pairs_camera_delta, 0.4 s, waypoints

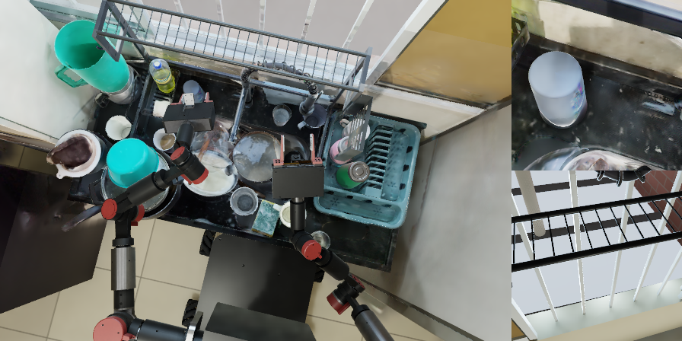R 110 -81 1011, -4 -94 -34, -100 4 1, 70. L -190 -229 1197, 2 -65 76, 100 -6 -7, 70. Camera 1422, 0 -12 -99

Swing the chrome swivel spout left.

R: rotation rx=+0.0 ry=+0.1 rz=+0.0 | L: position x=+62 y=+20 z=-20 rotation rx=-3.5 ry=-1.5 rz=+7.5
